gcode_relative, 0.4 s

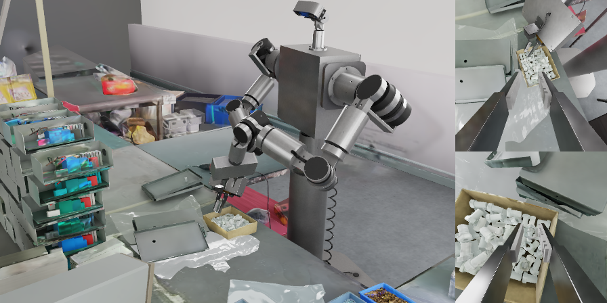R 405 14 69, 48 28 -83, 50 -87 0, 18. L 406 143 226, -5 -55 -83, -100 6 3, 22. Camera 951 1612 924, -32 -88 -34, -94 35 0

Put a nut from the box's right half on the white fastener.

T1 G91 G1 X41.0 Y-61.1 Z14.7 A-0.2 B1.1 C-18.1 S0.0
T2 G91 G1 X0.0 Y0.0 Z0.0 A0.0 B0.0 C0.0 S22.2
